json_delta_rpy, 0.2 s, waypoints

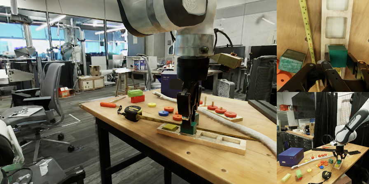R 441 -47 43, 0 -1 -100, -96 -29 1, 31. Camera 58 -288 220, 64 74 -21, 75 -66 -1

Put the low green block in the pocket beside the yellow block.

{"arm": {"position": {"x": 1.5, "y": 1.2, "z": -7.8}, "rotation": {"roll": 0.4, "pitch": -0.5, "yaw": 0.1}, "grip": 0.00}}
